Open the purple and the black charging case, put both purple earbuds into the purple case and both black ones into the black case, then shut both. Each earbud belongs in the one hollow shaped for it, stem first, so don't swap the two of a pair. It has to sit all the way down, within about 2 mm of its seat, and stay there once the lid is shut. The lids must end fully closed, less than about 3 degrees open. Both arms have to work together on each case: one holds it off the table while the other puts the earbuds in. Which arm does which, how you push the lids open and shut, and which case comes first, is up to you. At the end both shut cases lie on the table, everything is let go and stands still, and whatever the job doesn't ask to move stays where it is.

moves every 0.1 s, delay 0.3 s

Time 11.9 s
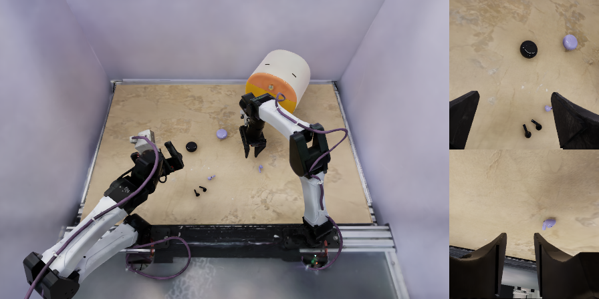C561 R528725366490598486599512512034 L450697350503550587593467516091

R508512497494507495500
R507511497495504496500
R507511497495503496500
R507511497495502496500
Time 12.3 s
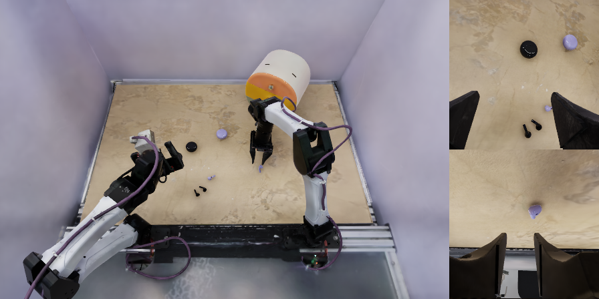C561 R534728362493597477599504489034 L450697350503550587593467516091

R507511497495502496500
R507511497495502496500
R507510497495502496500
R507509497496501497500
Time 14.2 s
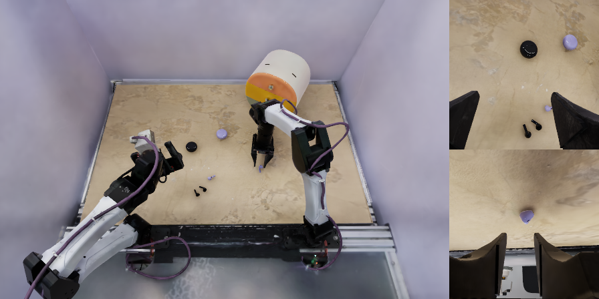C561 R537732359497596471599499486034 L450697350503550587593467516091

R501514510503499501500
R501515509502498501500
R501512507502498501500
R500509507502498501500
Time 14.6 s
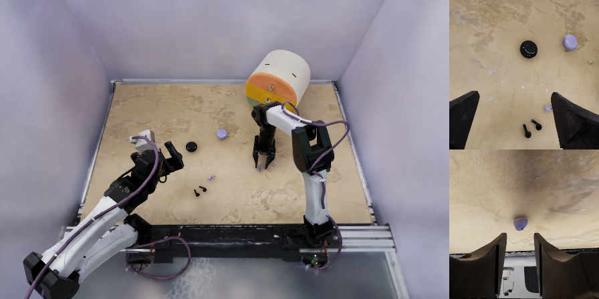C561 R538735360497596471599499484034 L450697350503550587593467516091

R500506506502498501500
R500505506502498501500
R500505506502498501500
R500505506502498501495
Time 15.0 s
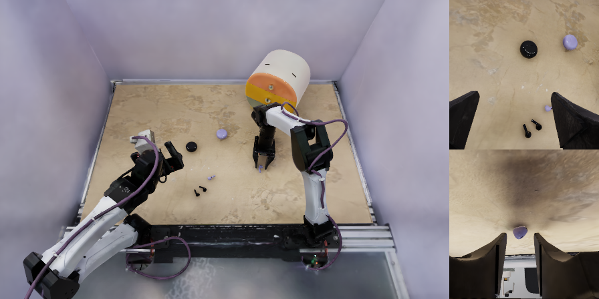C561 R539736360497596471599499484034 L450697350503550587593467516091

R500505505502498501495
R500503504
R500501503
hold
hold
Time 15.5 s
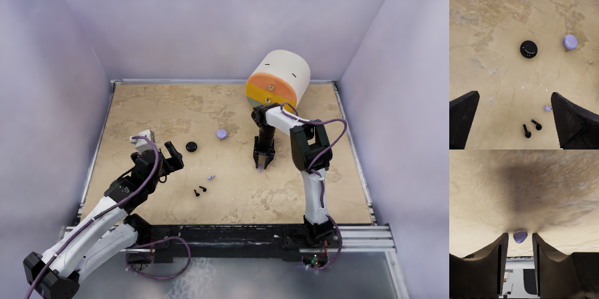C561 R539738361497596472599499485030 L450697350503550587593467516091

hold
hold
hold
hold
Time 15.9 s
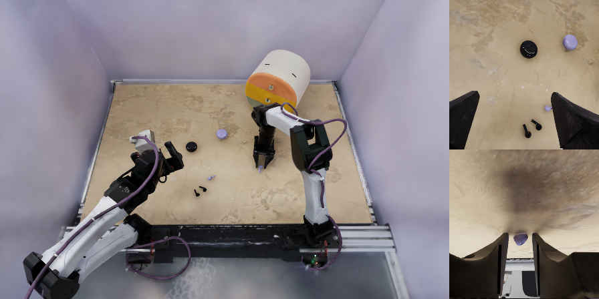C561 R539738362496596473599500486030 L450697350503550587593467516091

hold
R499499500500500500494
R500499500500500500494
R500499500500500500488
R500499500500500500488
R500499500500500500488
R500499500500500500490
R500499500500500500494
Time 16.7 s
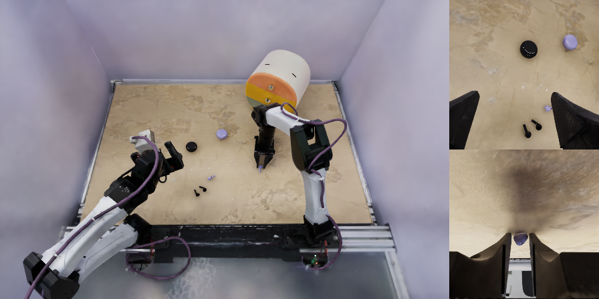C561 R539738362496596473599500486017 L450697350503550587593467516091

R500499500500500500494
R500500500500500500494
R500499500500500500504
hold
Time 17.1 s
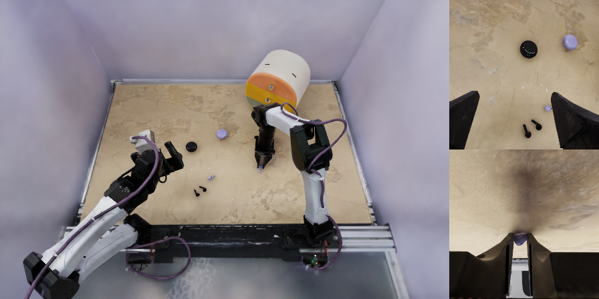C561 R539738362496596473599500486016 L450697350503550587593467516091

hold
R499493499
R498487499
R495470501509499495500
R492453505518498490500
R488439513532501483500
R483429518543503479500
R485433525550509478500
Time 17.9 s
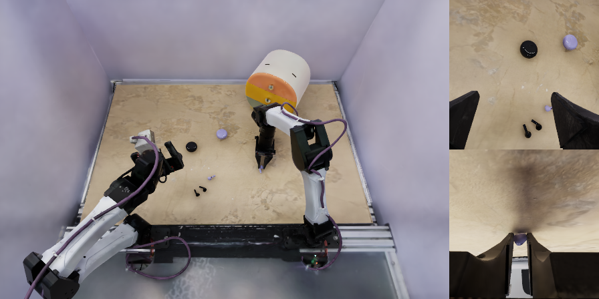C561 R540736361501597474599496487016 L450697350503550587593467516091

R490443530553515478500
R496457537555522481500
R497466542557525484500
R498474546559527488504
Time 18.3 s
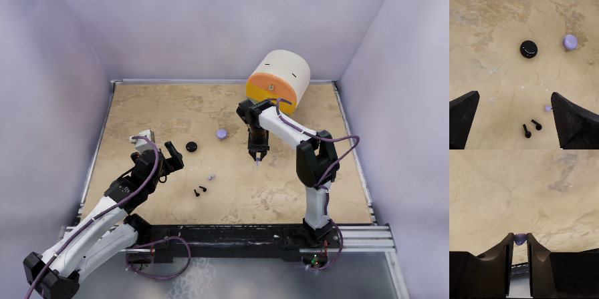C561 R534719363517598508598484486016 L450697350503550587593467516091

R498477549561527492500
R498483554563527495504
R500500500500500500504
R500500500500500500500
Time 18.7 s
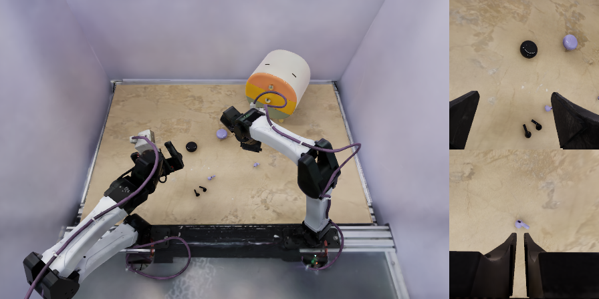C561 R532713370538581545590479462008 L450697350503550587593467516091

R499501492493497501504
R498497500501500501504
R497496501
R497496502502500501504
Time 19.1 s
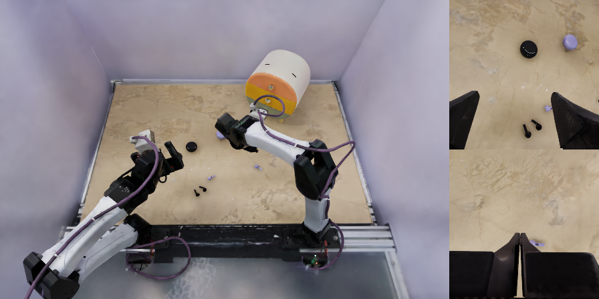C561 R532713374545570555586483451001 L450697350503550587593467516091

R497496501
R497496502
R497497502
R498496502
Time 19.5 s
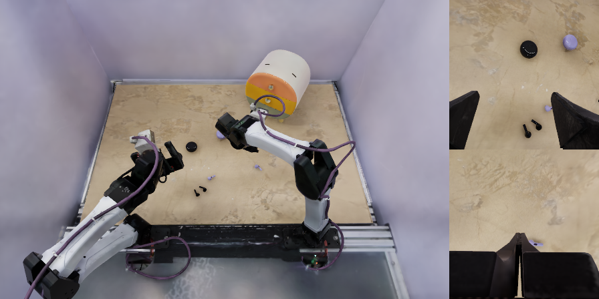C561 R532713374545570555586483451000 L450697350503550587593467516091

R498496502
R498497502
R499497502
R499497502
R499497502
R499497502
R498497504501496501514
R496498506501491501513
R492499512500478502524
R490502515499467502514
R484506520497453502523
R476507527497444504514
R470508532498437504522
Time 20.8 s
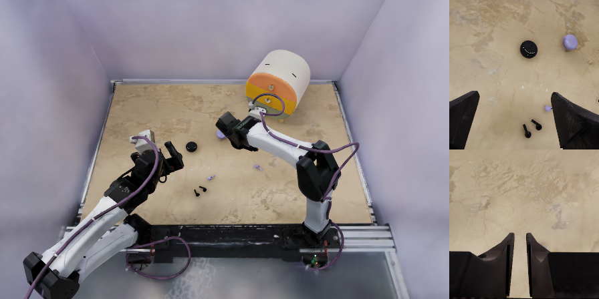C561 R530712376539570560590485459020 L450697350503550587593467516091

R464508533499433505514
R460507531500430506523
R458506529500428507514
R458508526501427507516
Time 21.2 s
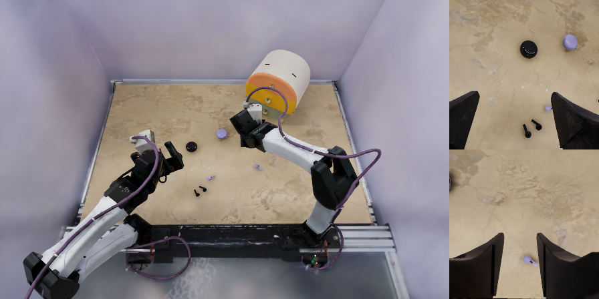C561 R528714382504574567599487509050 L450697350503550587593467516091

R457513524500426506507
R454513523500426507505
R453512519500426509500
R457514511499430509500
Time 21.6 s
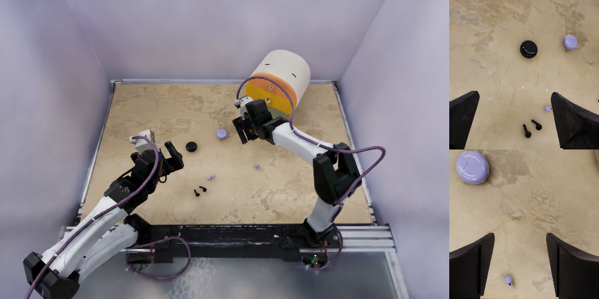C561 R523715390469575558582491556067 L450697350503550587593467516091

R461518502497434508500
R464523491495447507500
R466526483493458506500
R473526476492472506500
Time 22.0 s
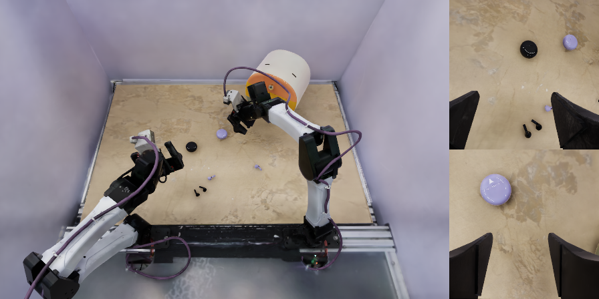C561 R512717403439574530536492593069 L450697350503550587593467516091

R478522478493482506500
R481515480494488506500
R483510484495491507500
R487510487495492507500
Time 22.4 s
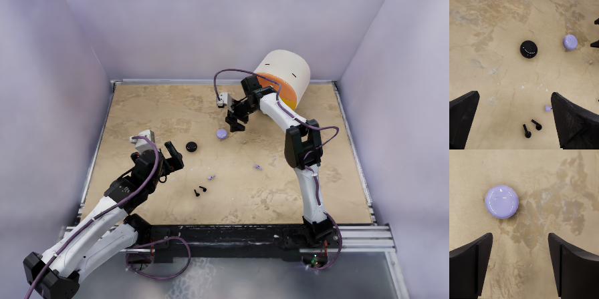C561 R505724404433574506502494600069 L450697350503550587593467516091

R490510489495493506500
R490510490495494506500
R491510490495494506500
R491509491495495506500
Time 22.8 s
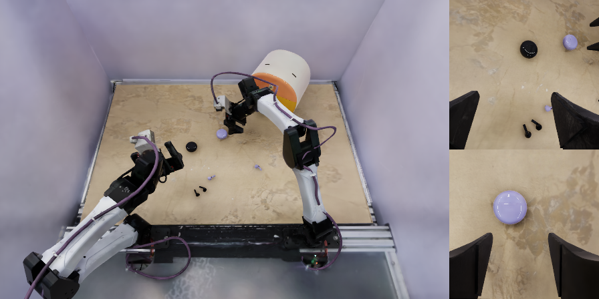C561 R504723402433574504499494600069 L450697350503550587593467516091

R493505492496496505500
R495501494497497504500
R497498496499499503500
R499498498
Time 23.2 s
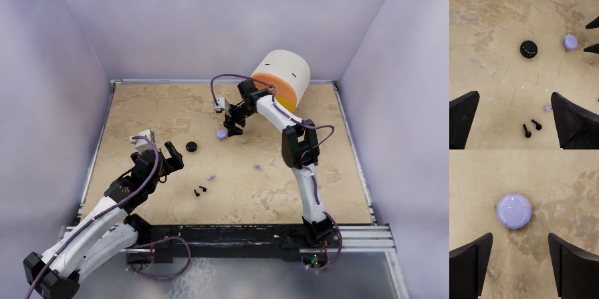C561 R502726401430572499496497600069 L450697350503550587593467516091

hold
hold
hold
R501499501
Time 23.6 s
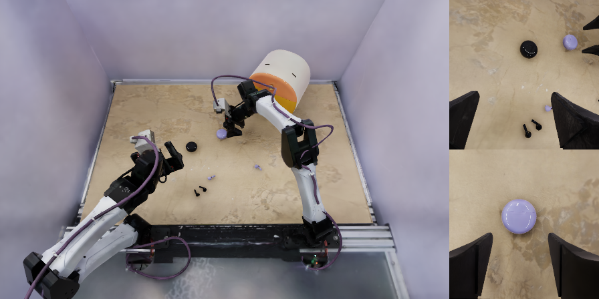C561 R501726400428570497494499600069 L450697350503550587593467516091

R500497502
R500496503
R500494503
R500495502
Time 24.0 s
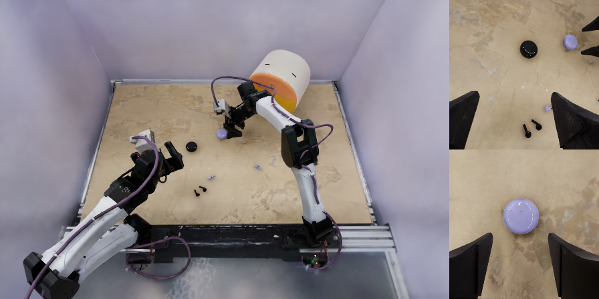C561 R501727399429570496494499600069 L450697350503550587593467516091

R500495502
R501495502
R501495501
R501495501
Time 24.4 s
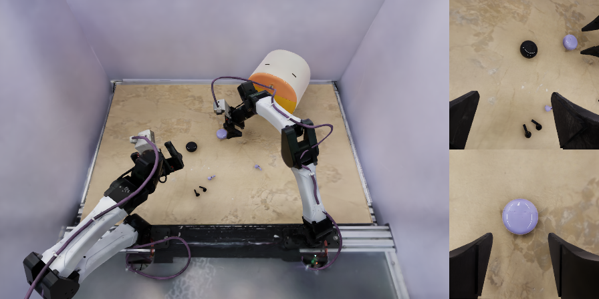C561 R501727399428570496494499600069 L450697350503550587593467516091

R497501501500502499500
R494506500500504499500
R490511500500505499500
R487517499500506498500
R486516500501505498500
R487514502501504499500
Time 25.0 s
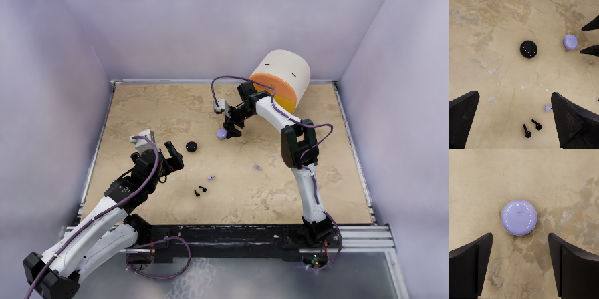C561 R500728399428570498497500600069 L450697350503550587593467516091

R490513504502503499500
R492514504
R495515502
R497515500
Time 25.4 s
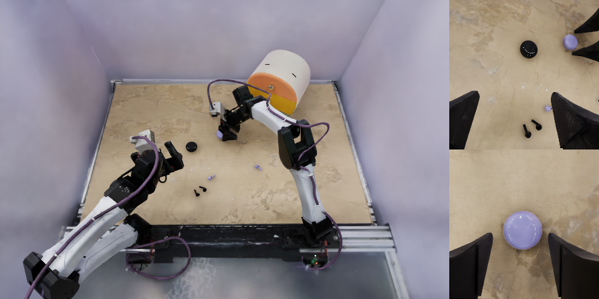C561 R496731398428570500500500600069 L450697350503550587593467516091

R499514499
R500515499
R501515499498501497500
R501514499498500498495
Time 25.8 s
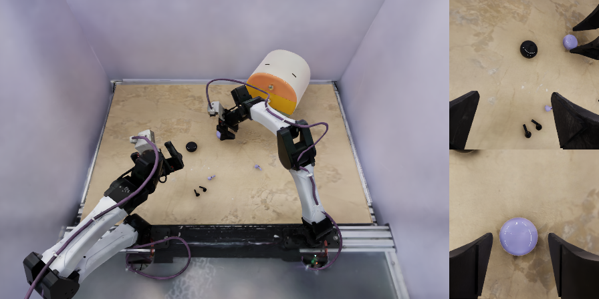C561 R495731400428569502501498600069 L450697350503550587593467516091

R500513498498500498495
R500513498
R500511499
R500507499
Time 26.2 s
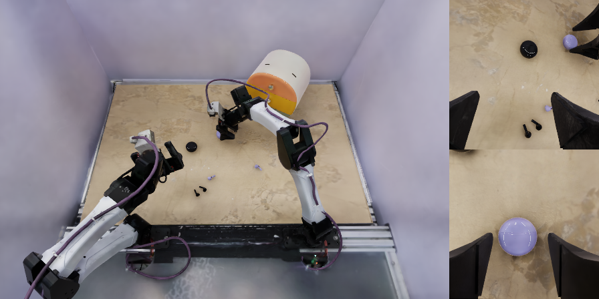C561 R495731400428570503502497600067 L450697350503550587593467516091

hold
R500497501
R500496501
R500496501
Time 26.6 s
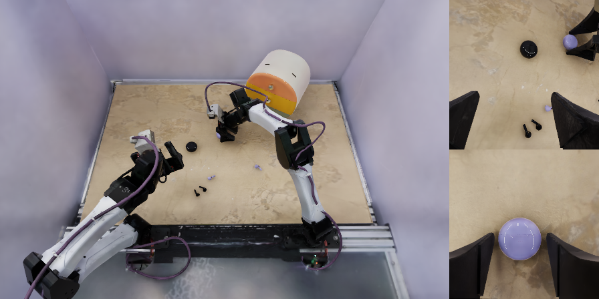C561 R495735399430571501502500600065 L450697350503550587593467516091

R500496501
R500497501
R500496501501500501460
R500497501501500501460
R500497501500500500460
R500497500500500500460
R500497501500500500460
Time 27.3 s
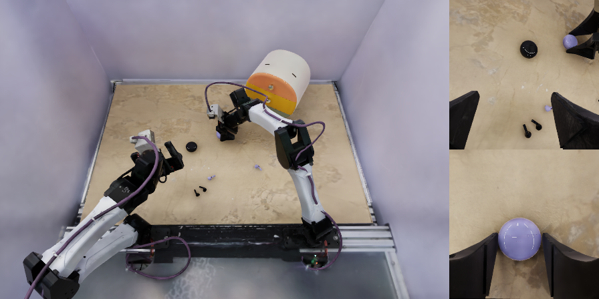C561 R495735399430571501502500600052 L450697350503550587593467516091

R500497501500500500460
R500497501
R500497501
R500497501
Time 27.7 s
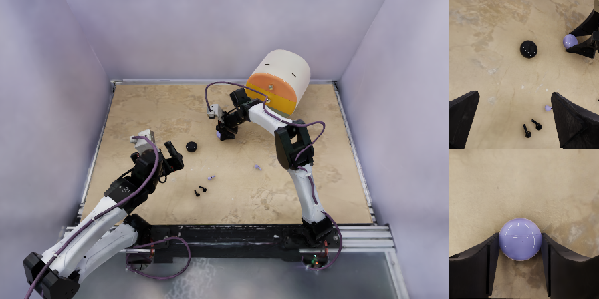C561 R495735399430571501502500600049 L450697350503550587593467516091

R500498501
hold
hold
hold
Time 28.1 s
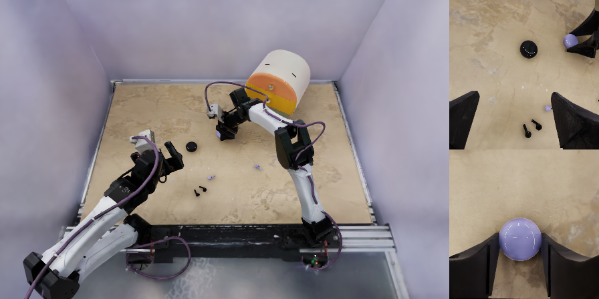C561 R495735399430571501502500600049 L450697350503550587593467516091

R501493499501500501490 L504497498500504502484
R501486497501500502490 L509494496500507503484
R504470484502499507490 L520485491501517508472
R506454471503497512490 L531476486502526512483
R508437451505495520490 L544465481503536517472
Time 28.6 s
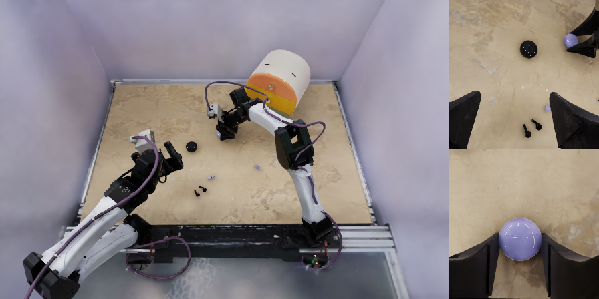C561 R495735399430571501502500600049 L450697350503550587593467516081

R502421444508494529490 L550461477503543520483
R501420439510493534490 L553463474502547524472
R501425437510492537490 L553466473502548526483
R501433435509491538490 L553469472503550527472
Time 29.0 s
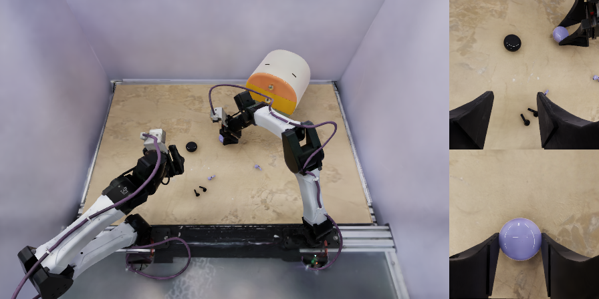C561 R498727388426567499500501600049 L460690346519549585597476491049

R502438431509490538490 L553470470503551527483
R502439430509489537490 L552472470503551527478
R502437429510489537490 L552473469503552526490
R502440433510489535490 L549477470503550525500
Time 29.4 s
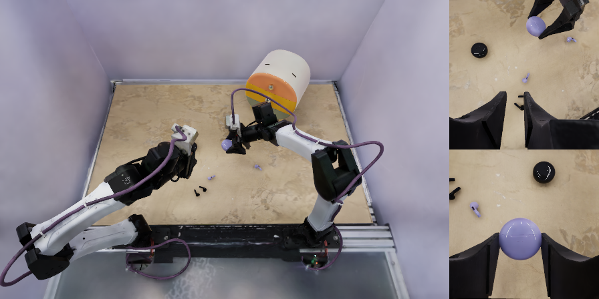C561 R502708367409543499496493600049 L477678340544554571586498448016

R504445437509490532490 L546481470503548523500
R503453445508491527490 L539491474502542520500
R504459452507492523490 L533500477501537518500
R504467464506494518490 L520507484500526513500
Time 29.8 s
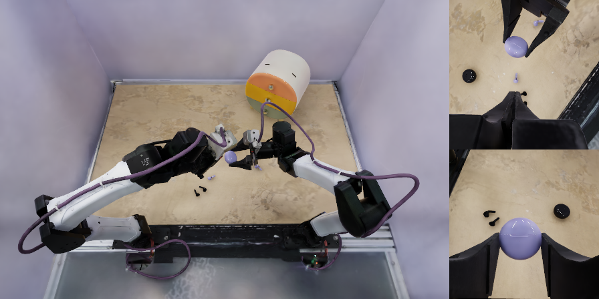C561 R504694347401512496494485599049 L495669334558565549551517416000

R505475472505496514490 L512509488500519509500
R504484481503498509490 L505505490500512504500
R503492487502499506490 L503500492500508501500
R502497491501500503490 L503498493499505500500
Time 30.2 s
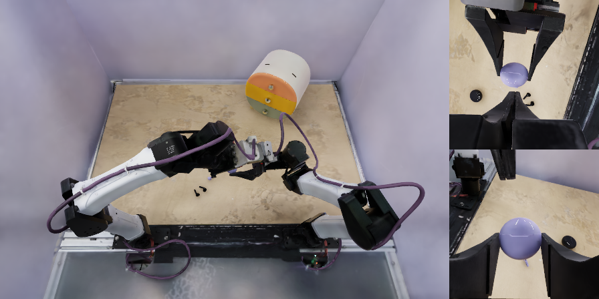C561 R505683334401491488490478597049 L506670330558576530518524405000

R502501493 L503498493499504499500
R502504494 L503498493499504499500
R502505494 L503498493499504499500
R502505496 L503498494499503499500
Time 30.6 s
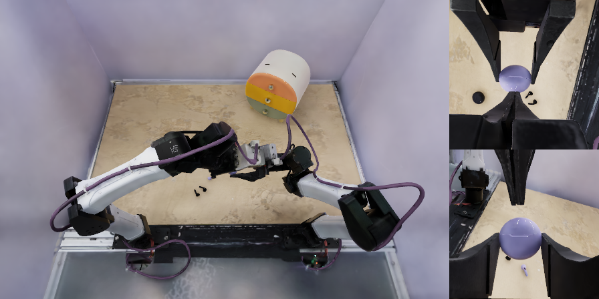C561 R505680332402487486490474596049 L506670330558576529514525404000

R501502498 L502498496
L501498498
R500498502 L500498499
R500499502 L500498500
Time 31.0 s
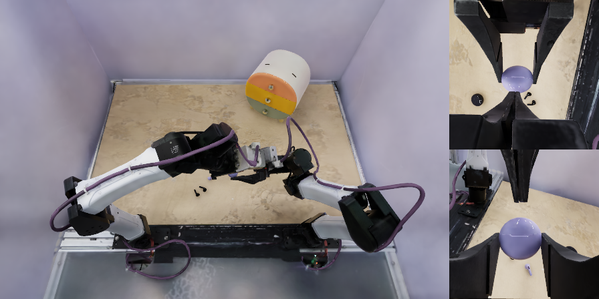C561 R506681330402487486489476596049 L507671328559576526511524404000

R500500503
R500501502 L500498500
hold
hold
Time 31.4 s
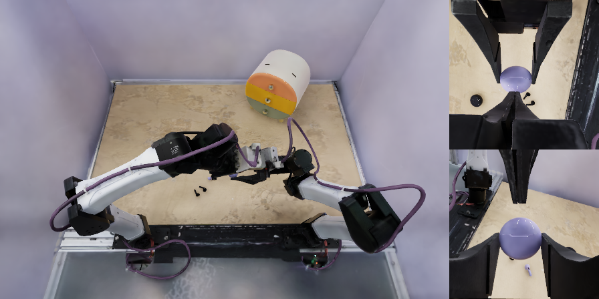C561 R506681330402487486490475596049 L507671328559576526511524404000

hold
hold
L503504504
L506508507
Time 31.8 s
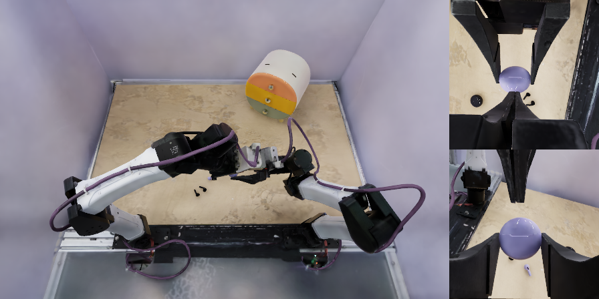C561 R506681331402487487490475596049 L507670328559576526511524404000

L510514509
L513520512501500500500
L513525512
L510527510
L505522509
L501517508
L497514507
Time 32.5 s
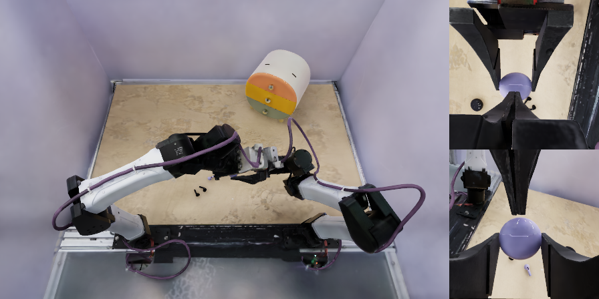C561 R506681331402487487490475596049 L509673329560576526510525404000

L493512507
L489511506
L484510505
L480509504
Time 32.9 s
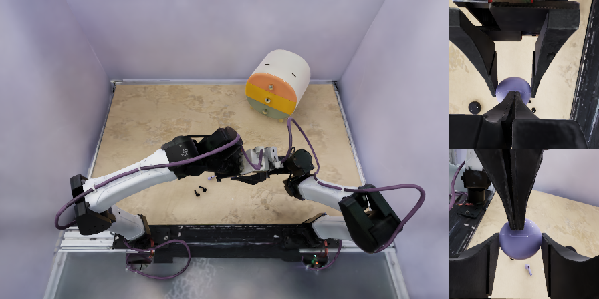C561 R506681331402487487490476597049 L510677330560576525509525404000

L479509504500498503500
L478509504500498504500
L479508502500498504500
L479505500499499504500
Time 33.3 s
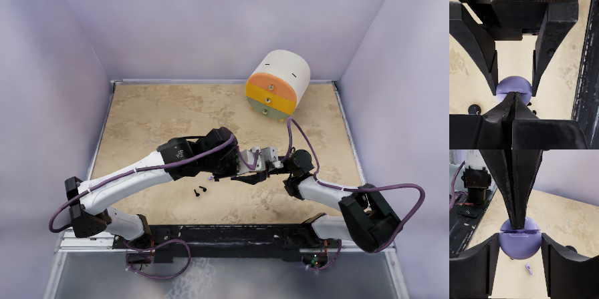C561 R506681331402487487490476597049 L508676330563574525509525404000

L479501499499499503500
L478492500499500503514
L477483500499501503506
L482480521495508503509
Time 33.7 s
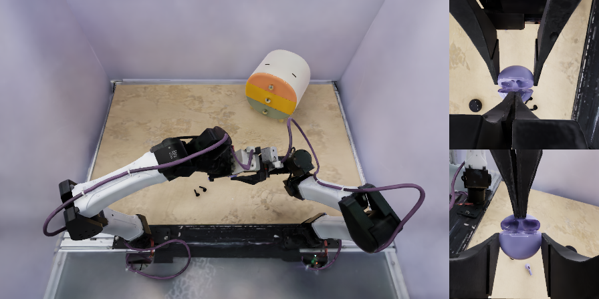C561 R506681331402487487490476597049 L505676330562575526510525404000

L488481542490516503500
L501508559485524501513
L514540560479533500509
L525567542477538495514
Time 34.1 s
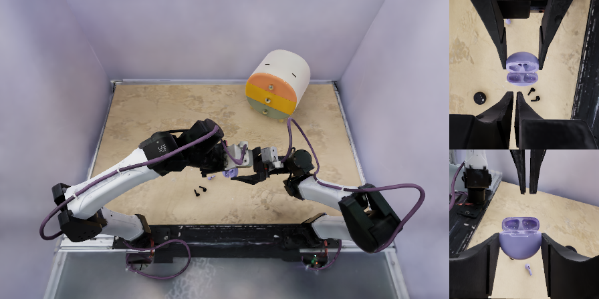C561 R506681331402487487490476597049 L499667336563574524508524403009

L532570531477539487509
L535567520481536480514
L538561517484532475508
L539561514486528472506
